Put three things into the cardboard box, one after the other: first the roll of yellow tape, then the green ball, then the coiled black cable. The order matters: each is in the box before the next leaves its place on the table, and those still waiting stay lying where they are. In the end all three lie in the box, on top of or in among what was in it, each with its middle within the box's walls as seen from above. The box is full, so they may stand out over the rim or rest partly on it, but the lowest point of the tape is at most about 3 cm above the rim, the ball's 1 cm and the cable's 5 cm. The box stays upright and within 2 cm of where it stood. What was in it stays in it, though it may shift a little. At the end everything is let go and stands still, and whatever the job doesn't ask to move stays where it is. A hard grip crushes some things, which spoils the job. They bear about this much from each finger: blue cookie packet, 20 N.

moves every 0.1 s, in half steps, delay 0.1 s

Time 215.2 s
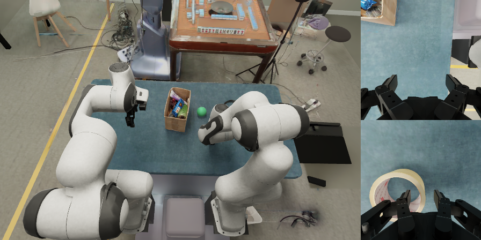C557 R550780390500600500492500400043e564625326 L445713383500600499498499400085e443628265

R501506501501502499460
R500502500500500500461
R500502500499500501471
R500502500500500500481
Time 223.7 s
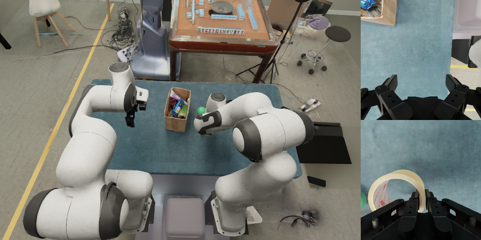C557 R544766397500600499491499400010e564623318 L445713383500600499498499400085e443628265

R500504497
hold
hold
hold
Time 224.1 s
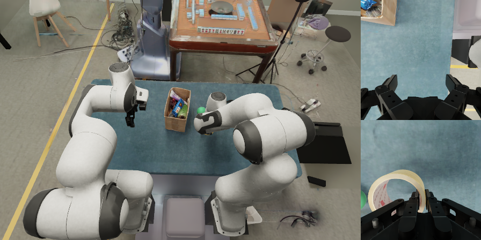C557 R544766396500600499491499400010e564622316 L445713383500600499498499400085e443628265

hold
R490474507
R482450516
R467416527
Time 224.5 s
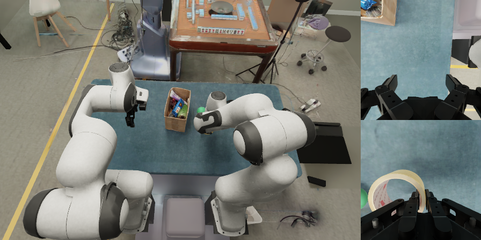C557 R543763398500600500491500400010e564622314 L445713383500600499498499400085e443628265

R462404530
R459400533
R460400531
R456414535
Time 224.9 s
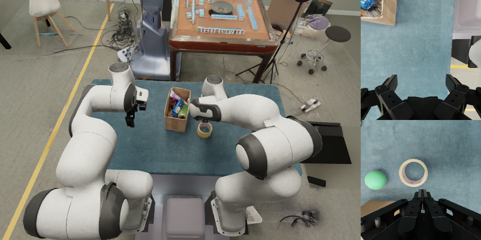C557 R535743404500600500491500400002e564621306 L445713383500600499498499400085e443628265

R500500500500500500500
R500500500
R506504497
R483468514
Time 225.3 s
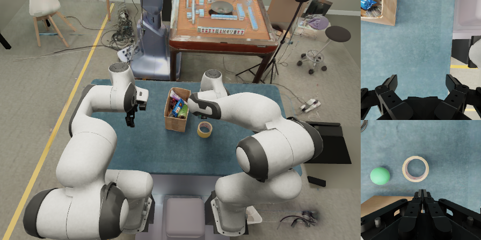C557 R533738406500600500492500400002e564621304 L445713383500600499498499400085e443628265

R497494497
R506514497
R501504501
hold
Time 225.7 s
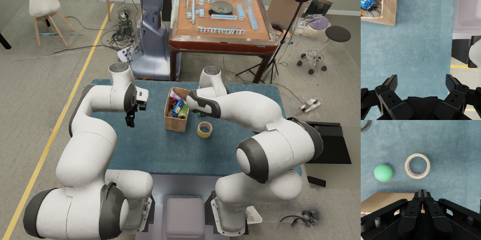C557 R532735407500600500491500400002e563621304 L445713383500600499498499400085e443628265

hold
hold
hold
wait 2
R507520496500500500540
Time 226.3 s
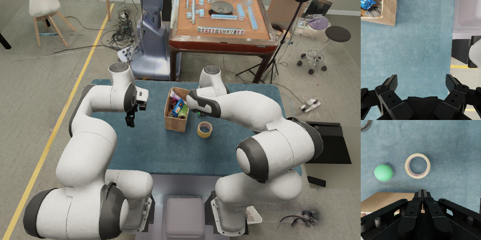C557 R532735407500600500492500400002e563621304 L445713383500600499498499400085e443628265

R513538490500500500540
R517552486500500500538
R517552486500500500528
R520550486500500500519
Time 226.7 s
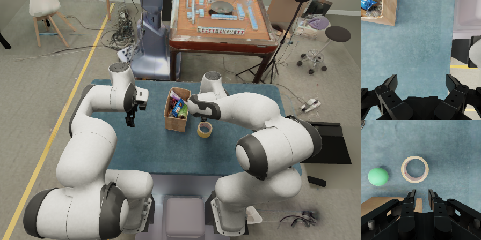C557 R534743404500600499491499400029e563621306 L445713383500600499498499400085e443628265

R520552486500500500510
R520552486
R516550487
R510530493
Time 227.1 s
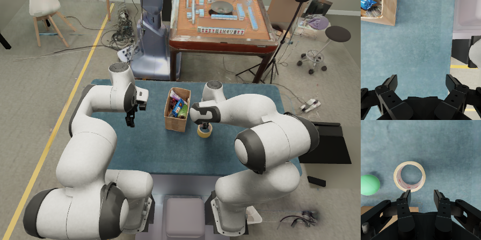C557 R538754401500600499491499400043e563621310 L445713383500600499498499400085e443628265

R508526497
R507524499
R507532496
R506528497
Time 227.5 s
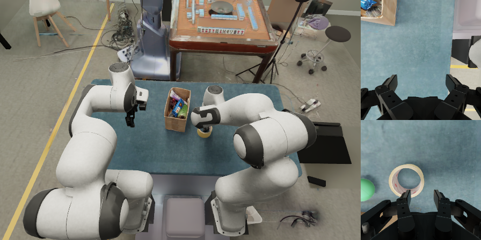C557 R540760400500600499491499400043e563622314 L445713383500600499498499400085e443628265

R504516499
R504512499
R504514499
R504516499
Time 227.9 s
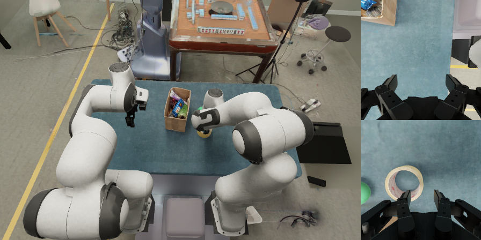C557 R540764399500600499491499400043e563622317 L445713383500600499498499400085e443628265

R506514500
R504512501
R501506501
hold
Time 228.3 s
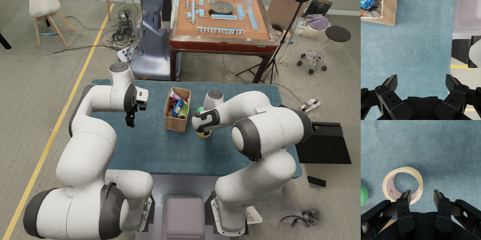C557 R541766399500600499491499400043e563623319 L445713383500600499498499400085e443628265

hold
hold
R503516500
R503534500
R500548500
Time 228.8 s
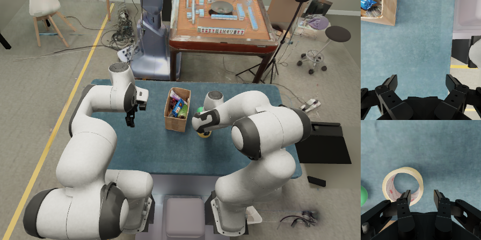C557 R541768399500600499491499400043e563624321 L445713383500600499498499400085e443628265

R499548501
R500538503
R501532501
R501524501
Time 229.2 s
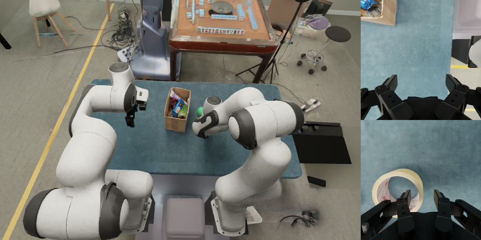C557 R541777399500600499491499400043e563626329 L445713383500600499498499400085e443628265

R499518501
R499510501499500499460
R499506501499500499460
R500502503500500500461
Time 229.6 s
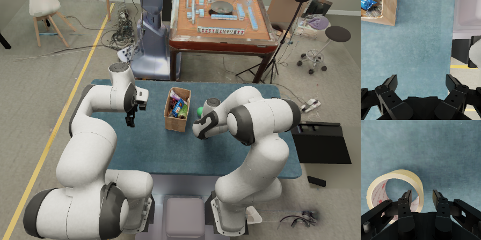C557 R541780399500600499491499400034e562628333 L445713383500600499498499400085e443628265

R501502501500500500472
R500502500500500500481
R500502500500500500490
R500490500500500500490
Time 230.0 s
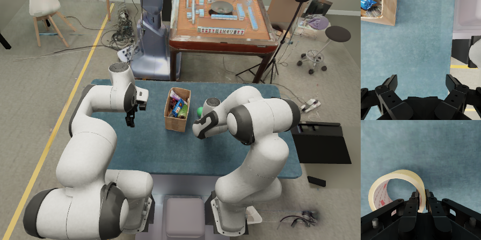C557 R541780399500600499491499400010e562628332 L445713383500600499498499400085e443628265

R500478500500500500490
R500454500
R499438499
R500436497
R500440497
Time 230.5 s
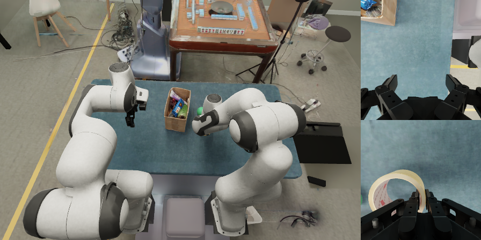C557 R541772399501600499491499400010e563625325 L445713383500600499498499400085e443628265

R501466499
R499488499
hold
hold
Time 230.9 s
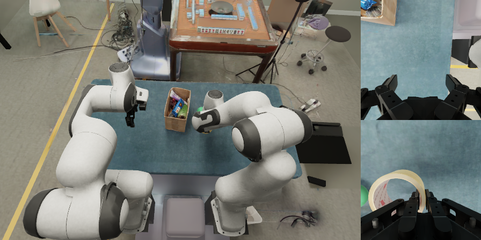C557 R541766399501600498491499400010e563623319 L445713383500600499498499400085e443628265

R500496503
R501496501
hold
hold
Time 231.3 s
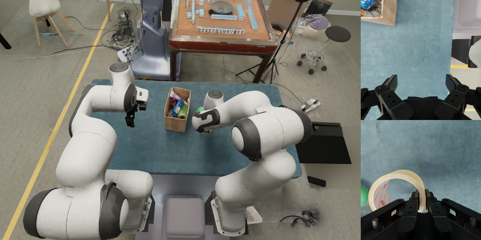C557 R541766399500600499491499400010e563623319 L445713383500600499498499400085e443628265

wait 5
R493486504
R489472508
R480446517
R477434520
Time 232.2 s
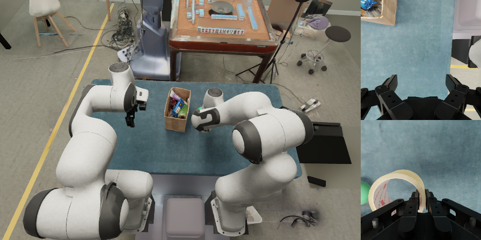C557 R540762400500600499491499400010e563622316 L445713383500600499498499400085e443628265

R469418525
R465408527
R459400533
R459400535
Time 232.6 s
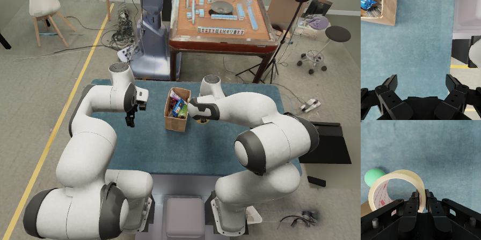C557 R533744406500600499491499400010e563621309 L445713383500600499498499400085e443628265

R455434540
R452464542
R467494530
R467502533
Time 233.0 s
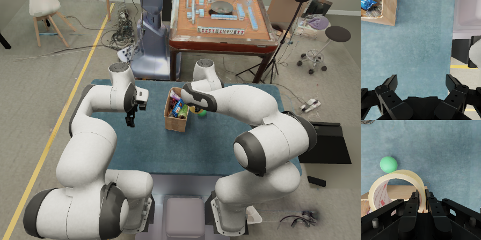C557 R524731413500600499491499400010e562621310 L445713383500600499498499400085e443628265

R462502538
R442506550
R443512551
R451510550
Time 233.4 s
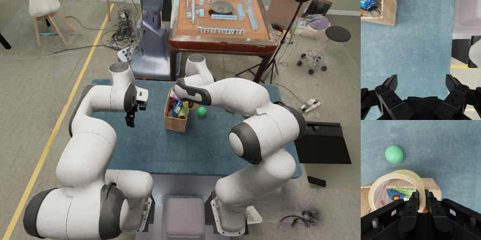C557 R514732421500600499491499400010e560624320 L445713383500600499498499400085e443628265

R451508550
R446514548
R448520547
R463538537
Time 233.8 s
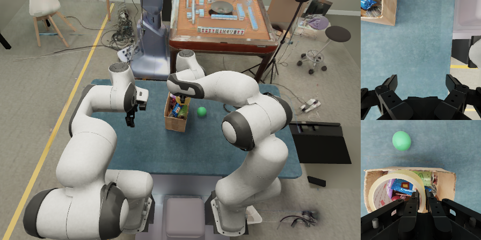C557 R504734430500600499491499400010e557628331 L445713383500600499498499400085e443628265

R479544524
R490540516
R493532510
R497526506
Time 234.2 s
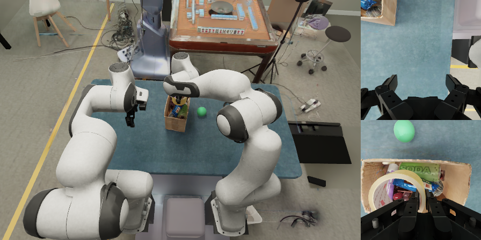C557 R499742434500600498491498400010e554632339 L445713383500600499498499400085e443628265

R501528504
R501526504
R501520504
R499518504
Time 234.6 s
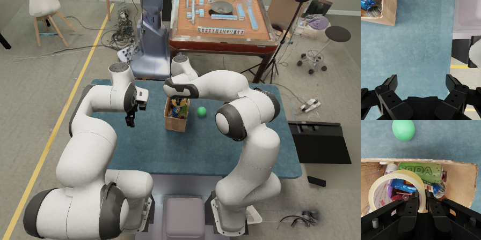C557 R499746434500600498491498400010e554634341 L445713383500600499498499400085e443628265

R499518504
R499520504
R501514504
R501508504501502499526
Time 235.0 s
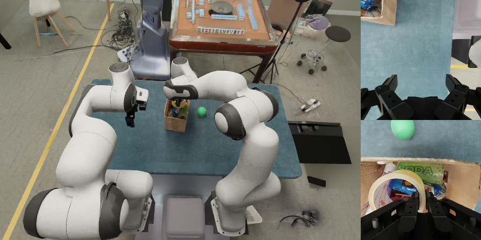C557 R499749434500600498491498400010e553634342 L445713383500600499498499400085e443628265

R501506504501502499526
R500504503501502499524
R500506503501500499515
R500506503501500499505
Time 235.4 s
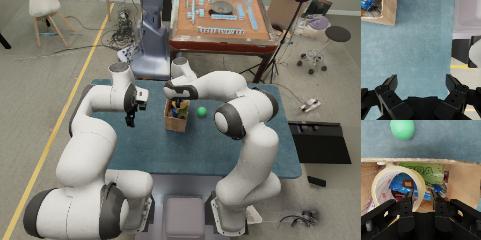C557 R499749434500600498490498400033e553635343 L445713383500600499498499400085e443628265

R500506503
hold
hold
hold
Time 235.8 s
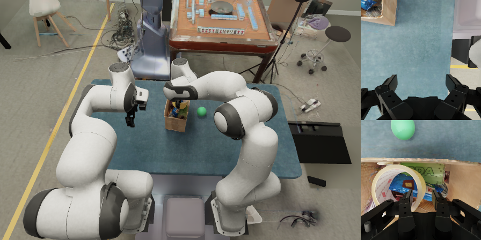C557 R499750434500600499490499400036e553635342 L445713383500600499498499400085e443628265

hold
R500480500
R500462500
R508428500
R517412500
R540434506499490501540
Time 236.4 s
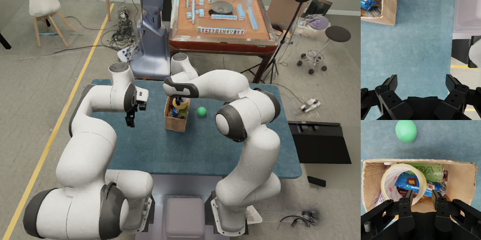C557 R500740435501600500490500400036e554633340 L445713383500600499498499400085e443628265

R558470510497482500540
R565500511499478501540
R562502511499478501536
R559498508499478501527
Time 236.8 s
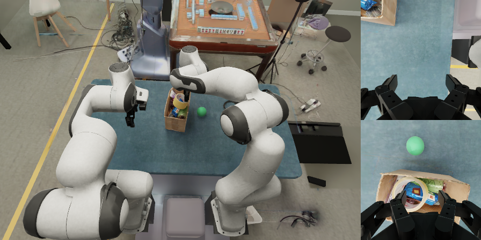C557 R511734438501600499503499400063e558630336 L445713383500600499498499400085e443628265

R562502508499478501518
R557516508499478501508
R552528507500478503500
R541544504500478503500
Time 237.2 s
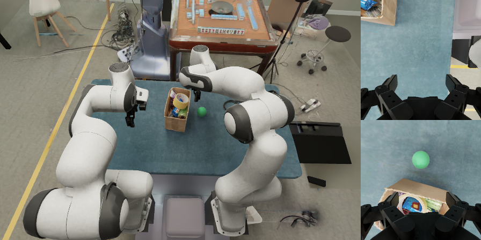C557 R524736440501600499520499402085e561630336 L445713383500600499498499400085e443628265

R535552507500478503500
R530556507500478500500
R528554506500476500500
R528554506500476500500
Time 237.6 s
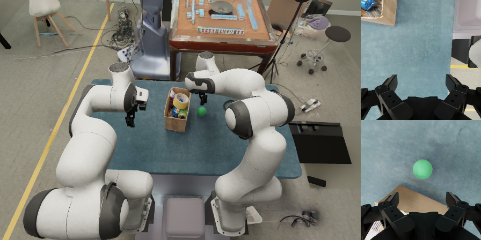C557 R531747442501600499536499407085e562632340 L445713383500600499498499400085e443628265

R528552506499480501500
R518532504500488500500
R510526501501494501500
R506524500
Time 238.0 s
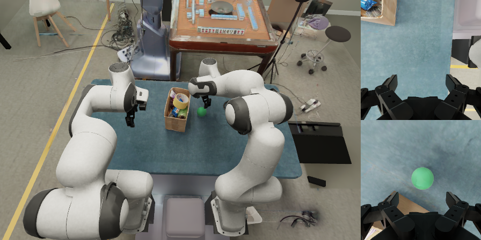C557 R536756443501600498546498411085e564635345 L445713383500600499498499400085e443628265

R510532499500496500500
R508528503
R506516503
R504512501500498500500
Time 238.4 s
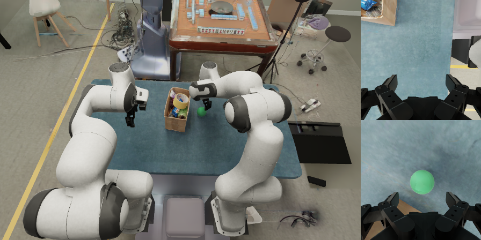C557 R537762443501600499548499412085e564636347 L445713383500600499498499400085e443628265

R506514500
R506516500
R506514500500496500500
R504510501
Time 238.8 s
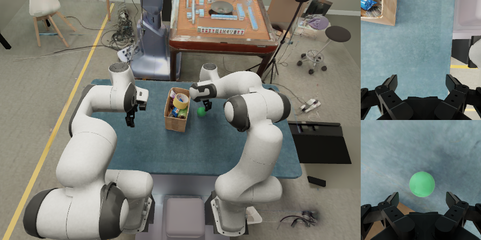C557 R538765443501600499549498413085e564637348 L445713383500600499498499400085e443628265

R503506500
hold
hold
hold
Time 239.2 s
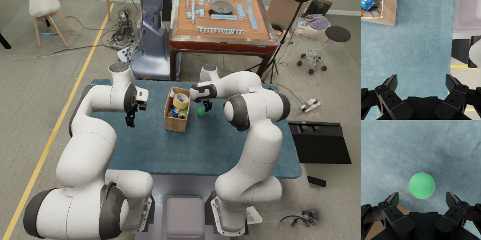C557 R538766443501600499550498413085e564638349 L445713383500600499498499400085e443628265

R501520499
R501540499
R501558499
R501556501
R500542500
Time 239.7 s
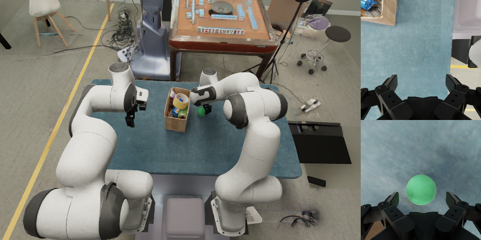C557 R539774443501600499550498414085e564641353 L445713383500600499498499400085e443628265

R499536501
R499526501
R500522503
R501510501500500500460
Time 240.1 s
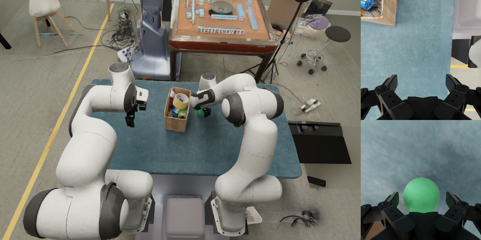C557 R539781443501600499550498414085e564644357 L445713383500600499498499400085e443628265

R500506500500502500460
R500502500500500500460
R499500501500500500460
R499490501500500500460
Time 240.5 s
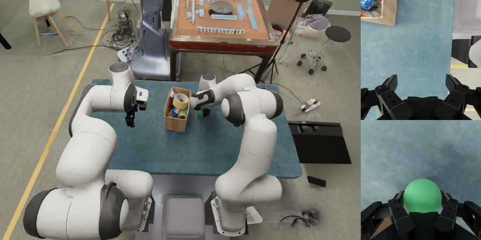C557 R539782443501600499550498413063e564645357 L445713383500600499498499400085e443628265

R499478501500500500460
R499456499500500500460
R499440496
R500436494
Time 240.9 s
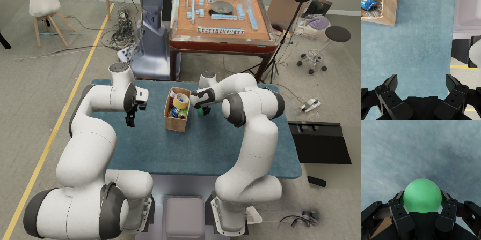C557 R539777444501600499550499414062e564643355 L445713383500600499498499400085e443628265

R501442496
R500470497
R499492496
R499506496
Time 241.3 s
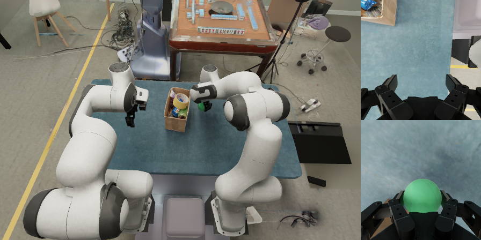C557 R539767443501600499550499413062e564638349 L445713383500600499498499400085e443628265

hold
hold
hold
R494472497499494501490
R490444496499486501490
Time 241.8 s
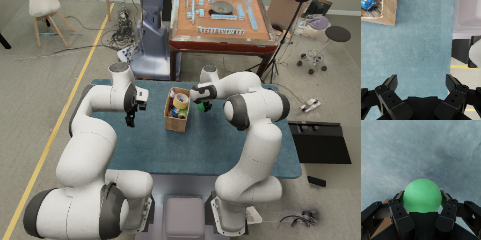C557 R539767443501600499551499414062e564637349 L445713383500600499498499400085e443628265

R486404492499480501490
R483390489500476500490
R480388486500474500490
R479390487497472500490
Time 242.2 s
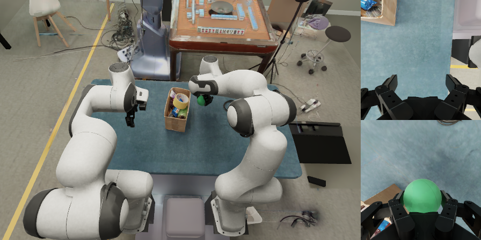C557 R535748442501600500564499423062e564632340 L445713383500600499498499400085e443628265

R466408480497472500490
R455422475499474501490
R443464466499474501490
R442488465499472501490
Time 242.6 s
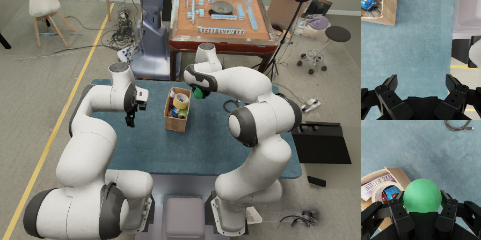C557 R527729438500600499579499438062e563627331 L445713383500600499498499400085e443628265

R443510466500472500490
R441512466500474500490
R443518466500474500490
R446522469500472500490
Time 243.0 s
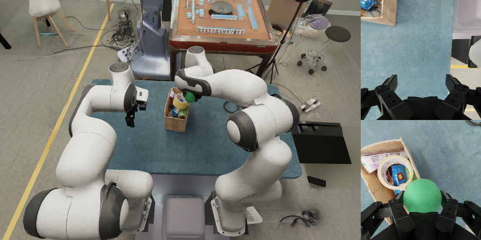C557 R514731430500600498590499456062e560626329 L445713383500600499498499400085e443628265

R449530472501472499490
R446532472501474499490
R448536473500474500490
R452538475500474500490
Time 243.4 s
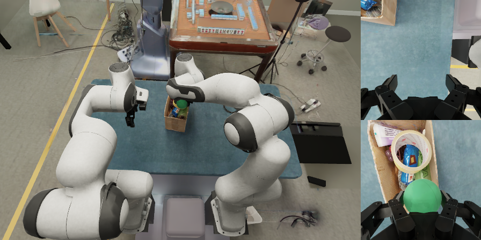C557 R503736424501600499597499476062e558627329 L445713383500600499498499400085e443628265

R467548484500480500490
R479552490500488500490
R492544497500492500490
R497532500
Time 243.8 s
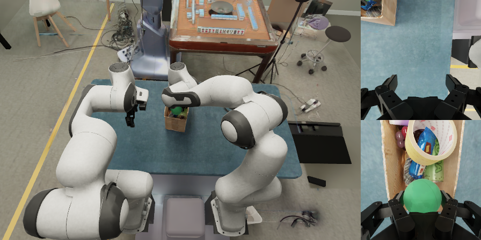C557 R496746420500600498599500489062e556629333 L445713383500600499498499400085e443628265

R500524500
R500526500
R499524501
R499518501
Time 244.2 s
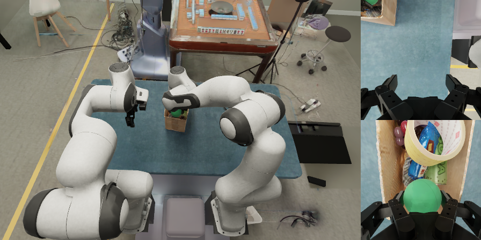C557 R496751420500600498600500490062e556630336 L445713383500600499498499400085e443628265

R500514500
R501516501
R500518500
R499514501
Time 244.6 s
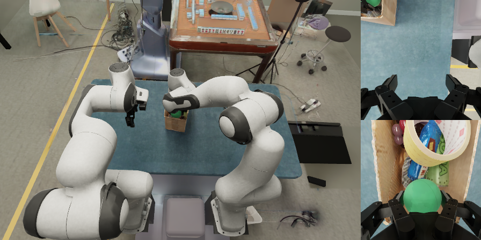C557 R496754420500600498600500490062e555631338 L445713383500600499498499400085e443628265

R500506500501502499514
R501502501501502499513
R501502501501500499513
R501502501500500500507
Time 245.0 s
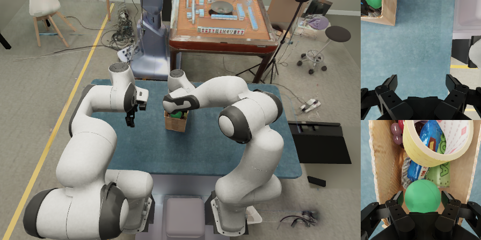C557 R496756420500600498599499490072e555632338 L445713383500600499498499400085e443628265

hold
hold
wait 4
R500480500
R500458500
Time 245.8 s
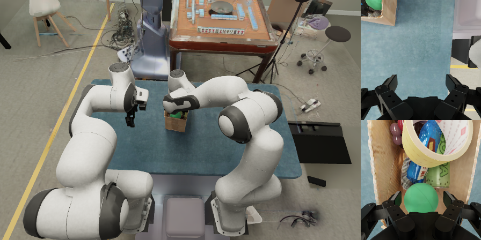C557 R496756420500600499599500489076e555631338 L445713383500600499498499400085e443628265

R511422503500500500493
R521404504500500500493
R545428511499500499470
R559462517499500499474
